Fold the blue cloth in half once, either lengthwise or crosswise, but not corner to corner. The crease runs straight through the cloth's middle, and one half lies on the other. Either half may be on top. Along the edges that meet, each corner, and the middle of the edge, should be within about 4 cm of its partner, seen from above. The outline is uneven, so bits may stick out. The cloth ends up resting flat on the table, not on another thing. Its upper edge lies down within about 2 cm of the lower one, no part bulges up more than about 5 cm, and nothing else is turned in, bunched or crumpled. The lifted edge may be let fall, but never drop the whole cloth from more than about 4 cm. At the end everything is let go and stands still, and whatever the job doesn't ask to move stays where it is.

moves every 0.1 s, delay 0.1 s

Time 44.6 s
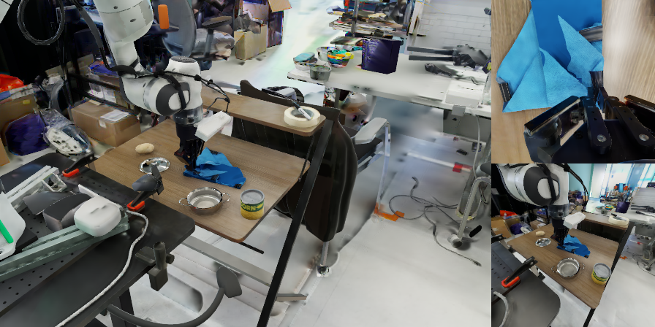C533 R459670507499600501456501410008e417515450

R506507505
R505505502498501499516
R504504500498501499516
R503502498498501499515
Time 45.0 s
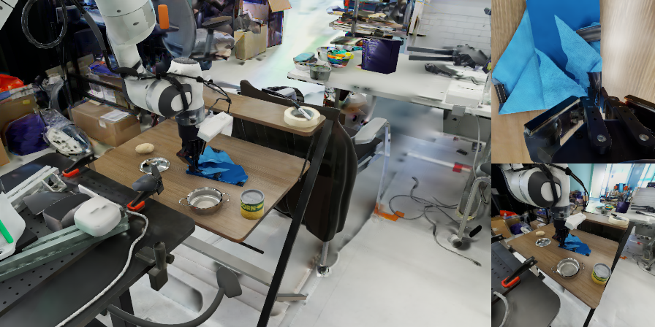C533 R460671509499600502456501410013e418517451

R502502497498501499506
R501501496
R501501496
R501501497
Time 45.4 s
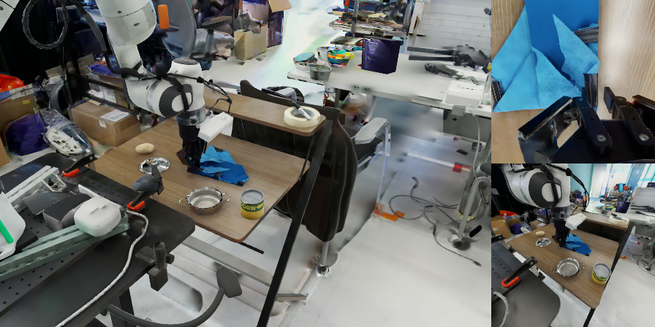C533 R461671509499600502456501410024e418517451

R500501498
hold
hold
hold
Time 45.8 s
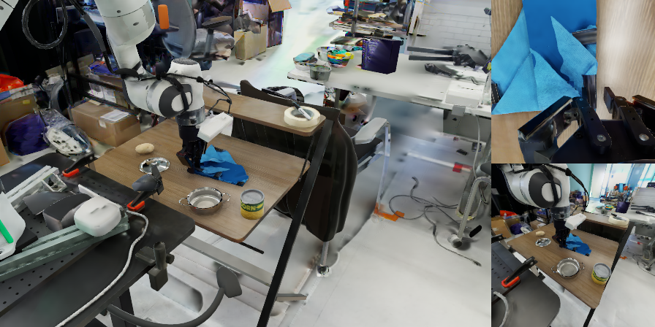C533 R461672509500600500456500410024e417517452

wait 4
R500500501
R499500503
R499500503500500500476
R499500503500500500476
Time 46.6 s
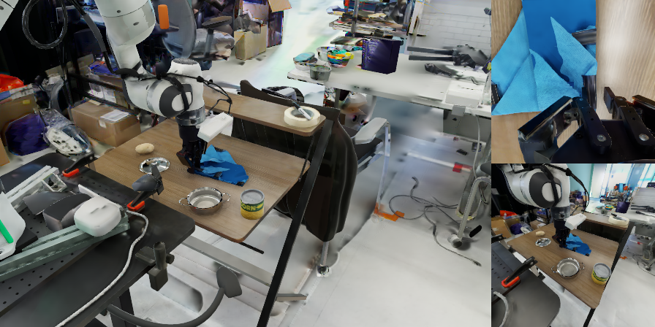C533 R461672509500600500456500410023e417517452

R499500502500500500479
R499500501500500501489
R499500501500500501492
R499500501500500500492
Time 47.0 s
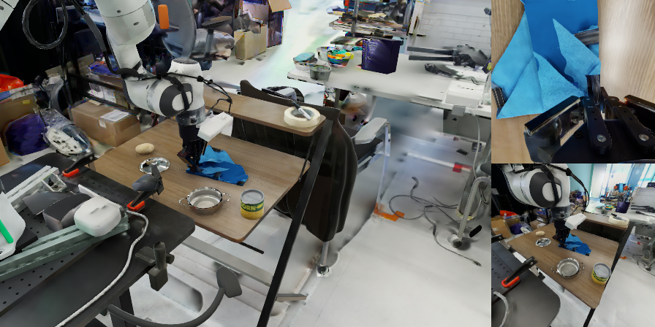C533 R461672509500600500456500410008e417517452

R499500501500500500492
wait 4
R499493500
R500485500
R501470503
R503456506
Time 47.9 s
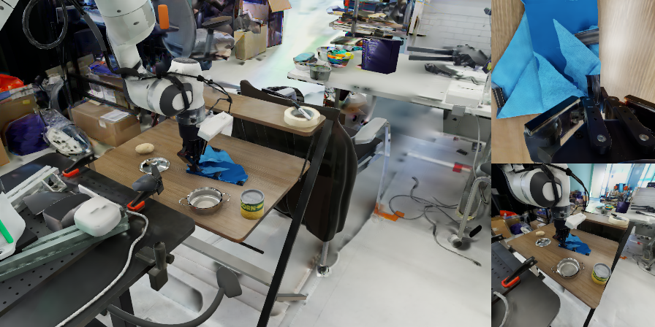C533 R461671509500600500456500410008e417517452

R501460505
R499469503
R497482499
R495492496
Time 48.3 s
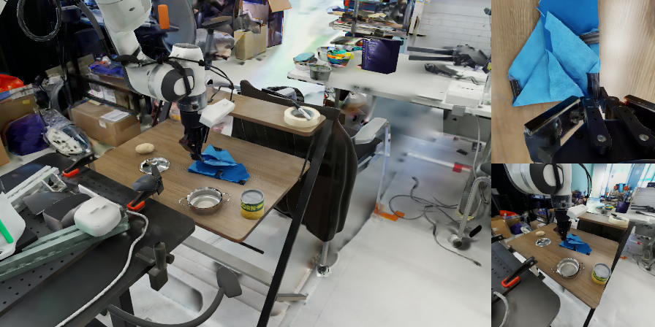C533 R463662512501600500456500410008e414512450

R494496495
R494496495
R495496495
R496495496
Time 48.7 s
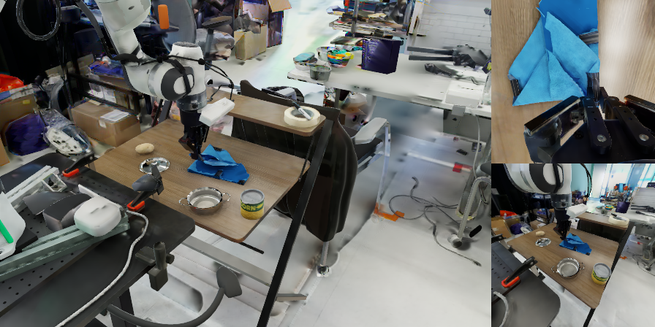C533 R462662512501600499456500410008e414512450

R497495497
R499496499
R499498500
hold
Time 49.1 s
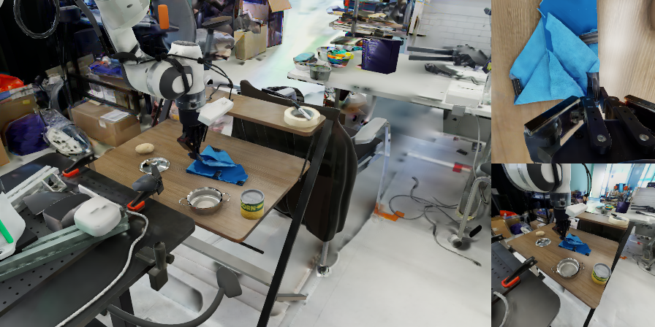C533 R462660511500600499456500410008e414510449

hold
hold
hold
hold
hold
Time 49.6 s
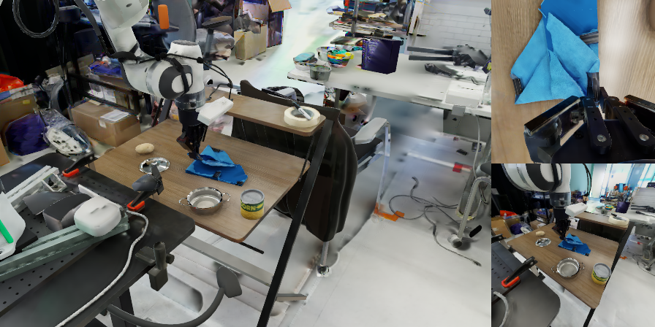C533 R461660511500600499455500410008e414510448

hold
hold
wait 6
R503490508501496500492
R505478516501493500492
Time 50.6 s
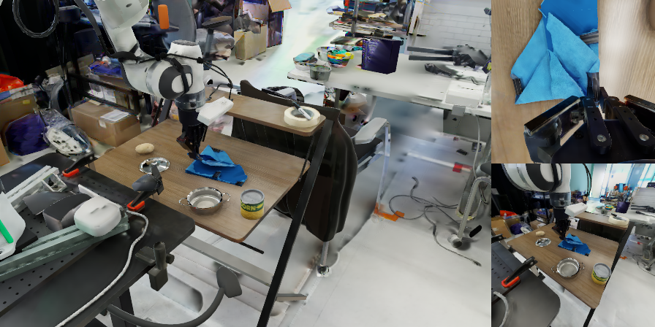C533 R461660511500600500456500410008e414510448

R510471526504493499492
R513467531506494498492
R517471535509496497492
R518478536511497496492
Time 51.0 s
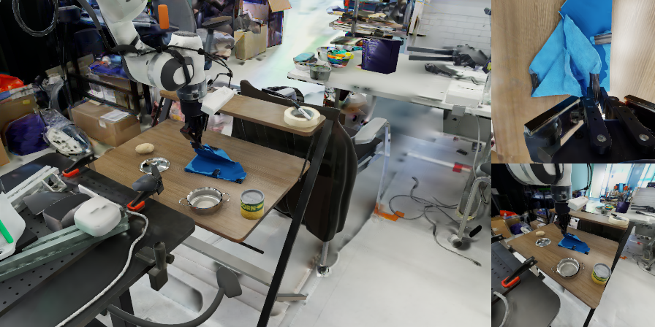C533 R463654519502600505461505408008e413509448

R519489539513498495492
R521499541514499494492
R520512542515500493492
R521521543516500493492
